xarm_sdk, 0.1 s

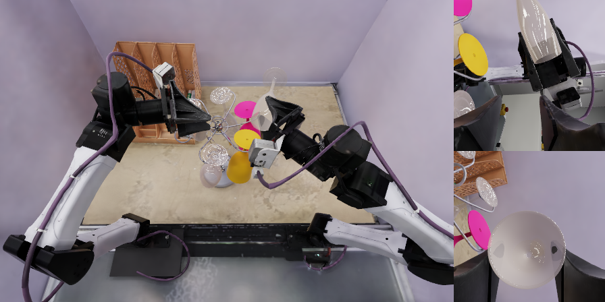R 219 -80 450, 69 73 0, 22 -21 95, 51. L 205 61 436, 21 -98 -8, -18 -11 98, 40. Camera -112 11 856, 48 -1 -87, -1 -100 0
right.set_servo_cartesian([219.4, -80.2, 450.2, 89.9, -17.5, 136.6])
right.set_gripper_position(488)
left.set_servo_cartesian([205.3, 60.7, 435.9, 94.5, -11.3, 11.0])
left.set_gripper_position(382)

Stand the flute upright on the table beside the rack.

right.set_servo_cartesian([237.4, -100.6, 436.5, 91.4, -27.3, 134.2])
right.set_gripper_position(366)
left.set_servo_cartesian([210.8, 58.4, 429.2, 97.2, -19.6, 6.5])
left.set_gripper_position(385)
